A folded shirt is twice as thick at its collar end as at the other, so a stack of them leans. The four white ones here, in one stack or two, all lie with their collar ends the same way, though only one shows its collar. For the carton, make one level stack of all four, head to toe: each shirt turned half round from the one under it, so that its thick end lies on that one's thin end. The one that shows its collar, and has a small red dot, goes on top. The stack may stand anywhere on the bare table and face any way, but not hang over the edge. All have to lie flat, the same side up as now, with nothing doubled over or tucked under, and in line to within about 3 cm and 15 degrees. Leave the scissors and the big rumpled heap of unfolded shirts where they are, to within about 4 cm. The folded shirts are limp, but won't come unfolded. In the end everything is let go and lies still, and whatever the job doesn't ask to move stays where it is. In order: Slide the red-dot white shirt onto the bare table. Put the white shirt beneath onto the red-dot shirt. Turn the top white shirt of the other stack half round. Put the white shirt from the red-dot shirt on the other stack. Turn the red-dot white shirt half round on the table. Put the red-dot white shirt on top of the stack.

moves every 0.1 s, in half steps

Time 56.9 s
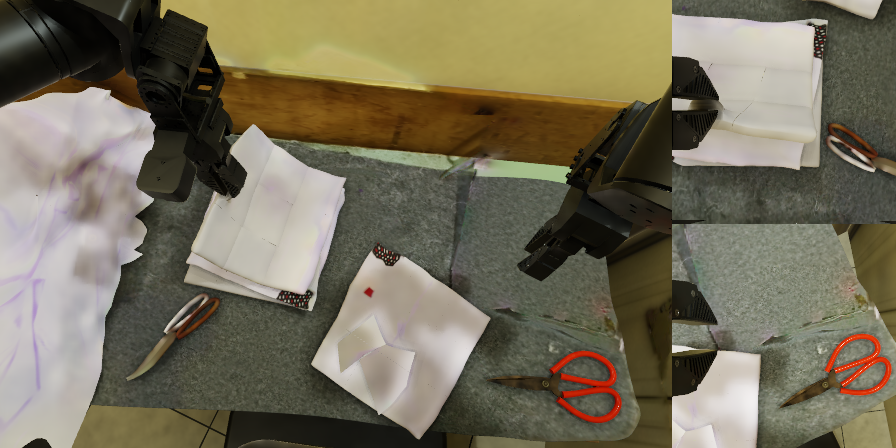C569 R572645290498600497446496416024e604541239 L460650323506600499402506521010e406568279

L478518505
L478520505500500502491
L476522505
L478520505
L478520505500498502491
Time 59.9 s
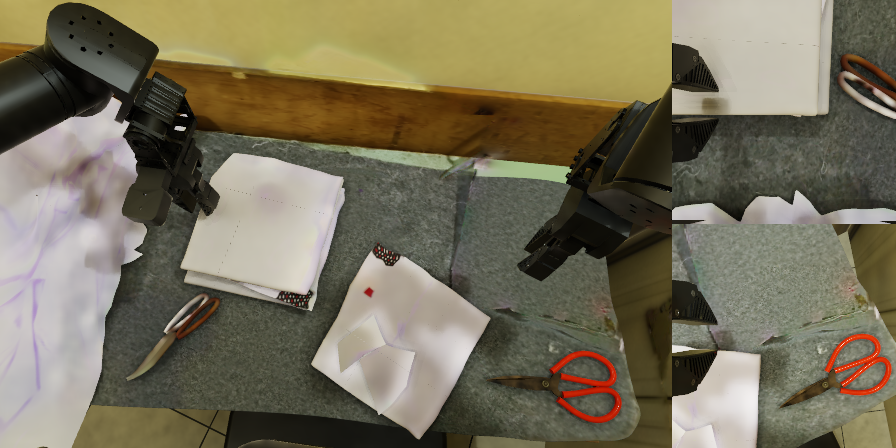C569 R572645290498600497446496416024e604541239 L440676327499600500402500521026e402581280

L489418505
L486408504
L493402505
L500402504
L500442504
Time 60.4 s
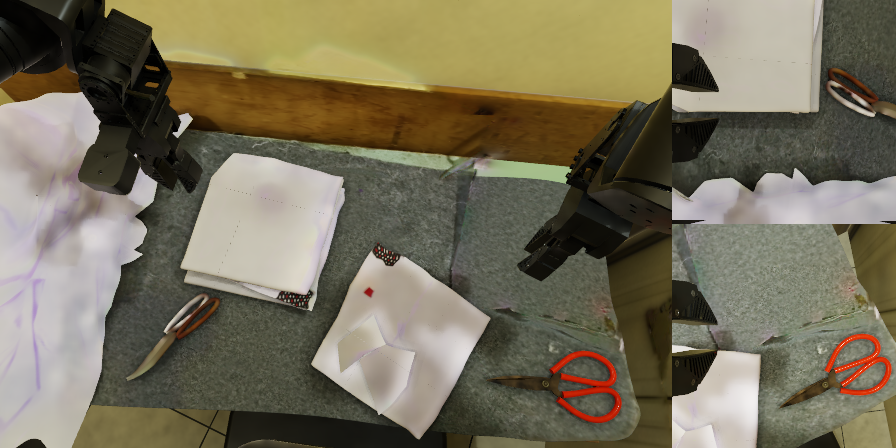C569 R572645290498600497446496416025e604541240 L440651328500600500402500521026e401570277

L497482504
L494502499
hold
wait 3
R490516501496502502500e490502513
R466556504483506508500e464512551
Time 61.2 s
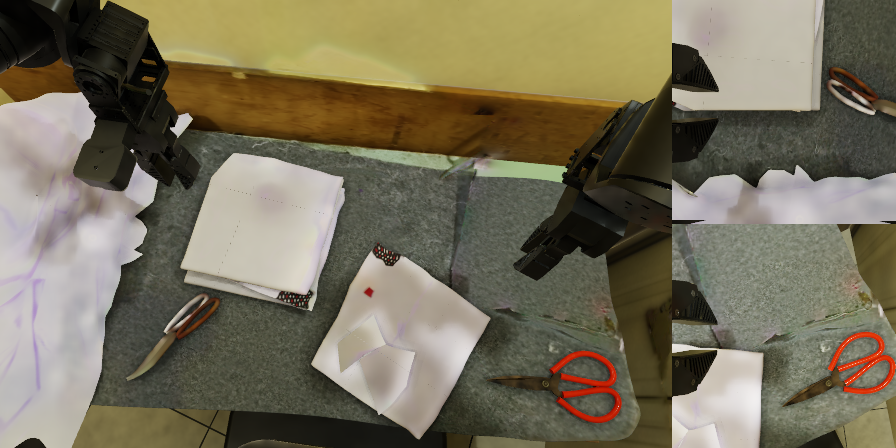C569 R569647291495600495445493417025e601542243 L439650328499600500402499521026e402569277

R441606511472514516500e433534593
R426644519470516516500e409560614
R427656525475516513500e401578611
R434640524483510510500e410582588
R462596517491506505500e440562554
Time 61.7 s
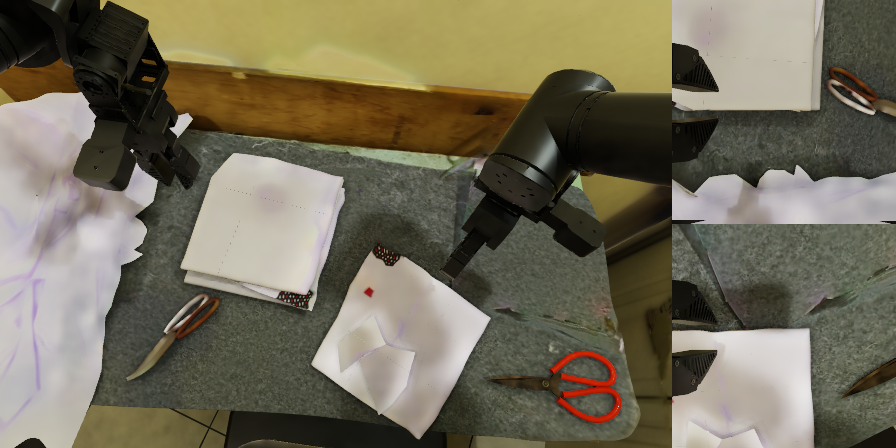C569 R551678297480595477439470426025e582555265 L439650328499600500402499521026e402569277

R485544506e474530521
R500512502
hold
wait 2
R500508498
R500514498
